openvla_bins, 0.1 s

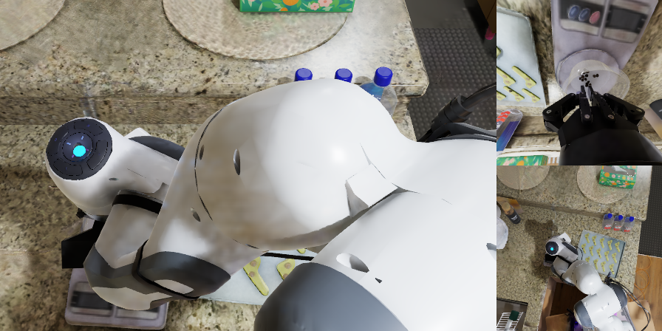R -190 81 883, -4 29 96, -100 2 -5, 13. Camera 812, 2 -60 -80

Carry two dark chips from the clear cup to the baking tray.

128 128 128 128 128 128 37
